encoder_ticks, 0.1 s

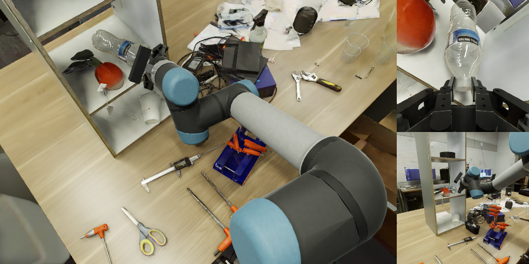R joints -193 -67 100 -179 -89 -48, 768 -32 359, 81 -17 -56, 27 -74 61, 24. Camera 214 228 1048, 36 -28 -89, -64 -76 -2
-145,1281,3183,17,1036,1497,24

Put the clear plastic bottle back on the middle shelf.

-143,1282,3183,16,1034,1498,0
